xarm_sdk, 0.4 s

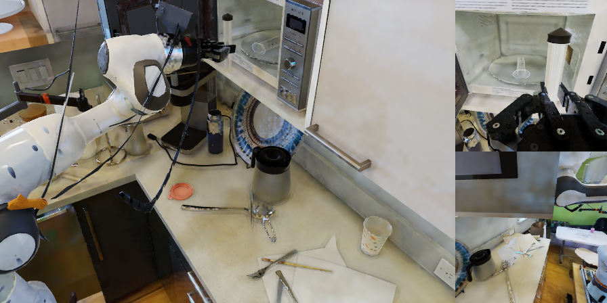R 628 268 650, 97 18 -17, 18 -98 1, 24. Camera 176 -581 1032, 37 70 -60, 88 -47 0
arm.set_servo_cartesian([628.3, 268.0, 650.2, 177.2, -80.0, 13.3])
arm.set_gripper_position(228)

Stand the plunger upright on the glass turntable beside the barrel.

arm.set_servo_cartesian([643.7, 267.4, 650.2, 180.1, -80.1, 11.1])
arm.set_gripper_position(4)
